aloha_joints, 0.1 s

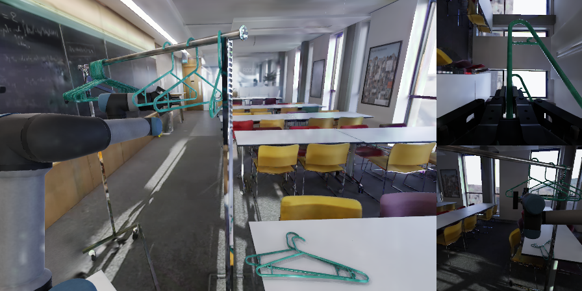R joints -137 -73 81 -184 -158 -88, 508 348 652, 91 -42 -2, 2 0 100, 9. Camera 37 -504 723, 61 74 -28, 77 -64 -3
[-2.388, -1.281, 1.414, -3.219, -2.752, -1.534, 0.10]

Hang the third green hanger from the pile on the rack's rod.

[-2.388, -1.278, 1.419, -3.226, -2.756, -1.531, 0.00]
